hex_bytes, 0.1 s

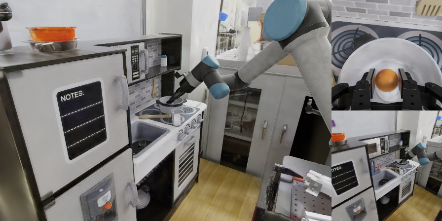R 28 385 1047, -61 74 27, 40 0 91, 29. Camera 440, 0 39 92, 100 0 0

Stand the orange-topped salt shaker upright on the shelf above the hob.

80D7FB7EB800800800FFD
